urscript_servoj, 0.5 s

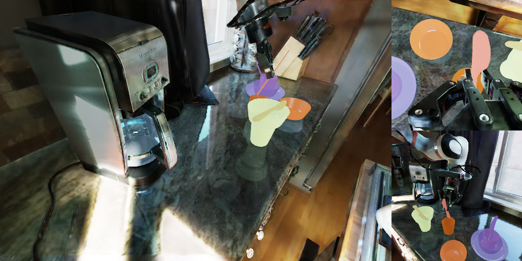R joints -15 11 9 -103 -11 89 -19, 482 -105 186, -45 -11 -88, -26 97 1, 17. Camera 256 535 420, 52 -60 -61, -75 -66 1
servoj([-0.2650, 0.1926, 0.1517, -1.8029, -0.1858, 1.5583, -0.3362])
rq_move(203)

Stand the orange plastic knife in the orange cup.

servoj([-0.2613, 0.2502, 0.1442, -1.8933, -0.1986, 1.7149, -0.3109])
rq_move(255)
